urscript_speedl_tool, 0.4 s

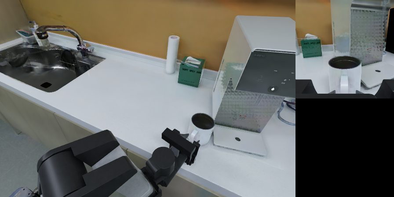R 158 492 354, 65 -9 75, 76 1 -65, 40. Camera 544, 0 65 76, 100 0 0

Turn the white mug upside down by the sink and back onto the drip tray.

speedl(in_tool([-0.002, -0.001, 0.001, 0.00, 0.00, 0.00]), a=5)
rq_move(117)
